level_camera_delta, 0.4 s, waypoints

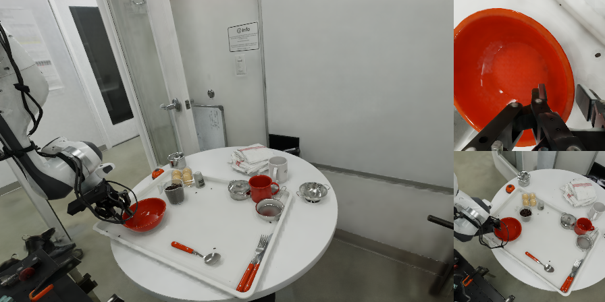R -449 521 633, 33 94 6, -92 33 -20, 34. Camera 578, -6 43 90, 99 14 0

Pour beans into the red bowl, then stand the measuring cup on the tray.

R500502503501500500499
